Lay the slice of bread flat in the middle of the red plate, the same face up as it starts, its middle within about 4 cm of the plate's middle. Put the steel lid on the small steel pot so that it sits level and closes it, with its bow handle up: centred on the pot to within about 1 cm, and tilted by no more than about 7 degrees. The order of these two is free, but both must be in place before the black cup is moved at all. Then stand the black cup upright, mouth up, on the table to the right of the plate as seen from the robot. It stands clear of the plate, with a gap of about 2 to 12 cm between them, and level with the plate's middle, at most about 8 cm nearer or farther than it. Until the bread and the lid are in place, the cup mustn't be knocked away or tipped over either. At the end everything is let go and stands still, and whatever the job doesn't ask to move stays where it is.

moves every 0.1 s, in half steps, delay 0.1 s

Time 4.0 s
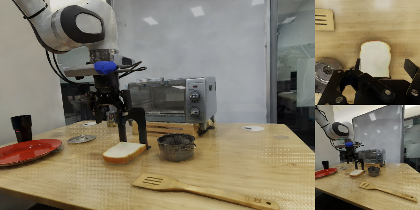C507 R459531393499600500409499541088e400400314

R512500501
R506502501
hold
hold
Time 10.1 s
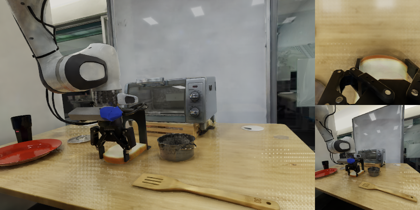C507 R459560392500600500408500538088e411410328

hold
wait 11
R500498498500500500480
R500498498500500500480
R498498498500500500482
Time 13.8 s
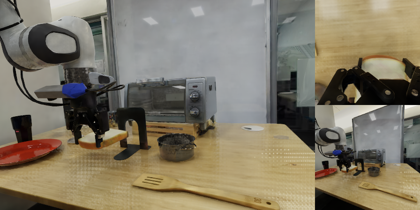C507 R442544383499600500412499547081e397398312

R435494473502520496490
R433494473502522496490
R422494470502524496490
R440494480504518496490
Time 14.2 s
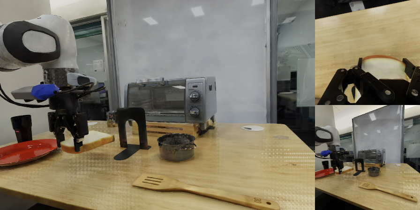C507 R430544378498600498417499555081e392396306

R435492491504520496490
R428492502504524496490
R415494509504528498490
R411496528504530498490
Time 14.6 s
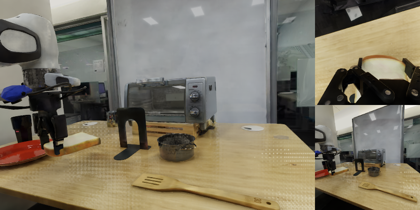C507 R420543376499600498422500563081e387394302

R412496544504532498490
R418496557504532498490
R441498551504524500490
R444498558502524500490
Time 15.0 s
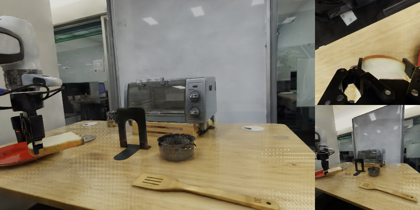C507 R406543379500600499432501573081e384394301

R441500565502528500490
R430502574500530500490
R442508561500522502490
R440510561498522502490
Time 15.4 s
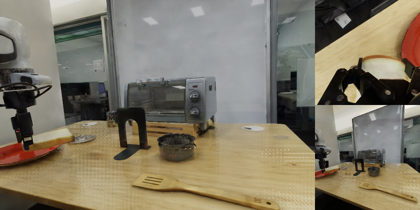C507 R398541386501600501441499581080e382394302

R439512563496526500490
R429512572496528500490
R442512561496522500490
R441512563496522500490
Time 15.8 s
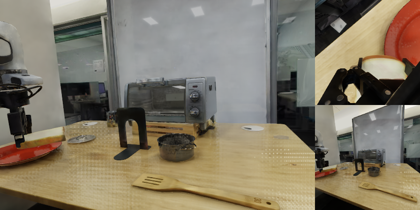C507 R388541393500600502451499587080e382395306

R439514563496526500490
R427512570496528500490
R442514559494522501490
R438514561494522501490
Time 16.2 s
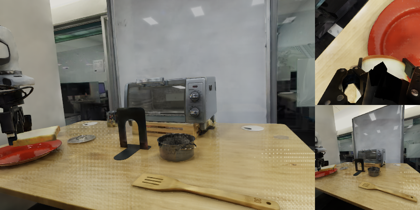C507 R379540400500600502461498592080e382397311

R437514565496526500490
R427514572496528500490
R440514559496522500490
R438518561496522500490
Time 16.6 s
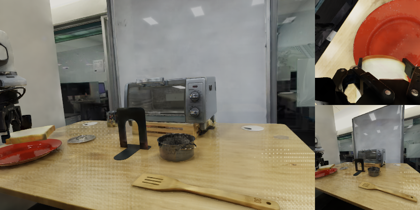C507 R370540406500600502472498596080e382398316

R437522565496526498490
R427526572496530498490
R444526558496522498490
R461550547494514499490
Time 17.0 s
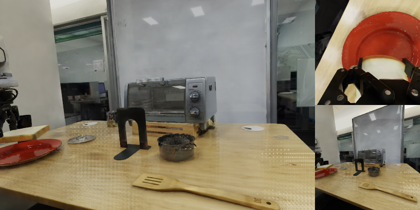C507 R360540413499600502484498599080e382401322

R482568536496508498490
R491578531496506498490
R493576531498506498490
R493560529
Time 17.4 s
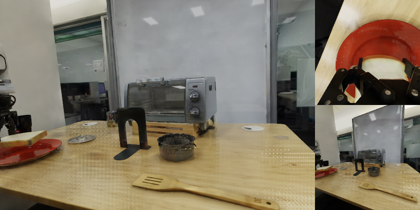C507 R357546415499600500487500599080e382404329

R495552529
R497546526
R499542524
R498542522
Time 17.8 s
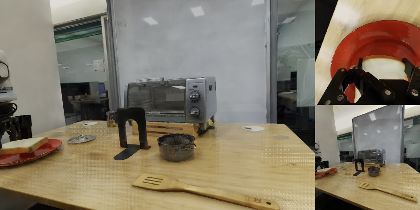C507 R356551416499600499488501599080e382407333

R498536522
R498536522
R498536522
R500538522
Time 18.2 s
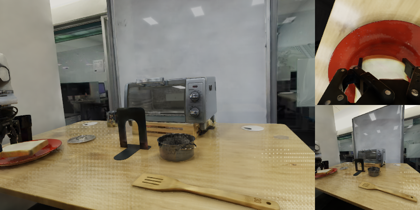C507 R356555416499600499488501599080e382409336

R500536522
R500530520
R500526520
R500522520
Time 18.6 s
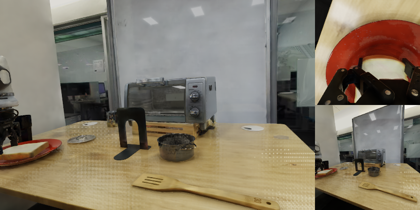C507 R356557416499600499488501599080e382410337

R500520520
R500520520
R498520518
R499516512
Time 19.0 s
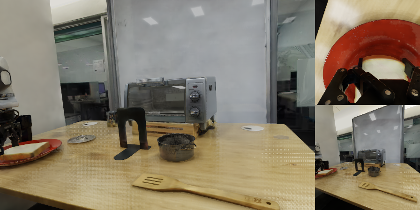C507 R356558418500600500489500599080e382411338

R499510506
hold
hold
hold
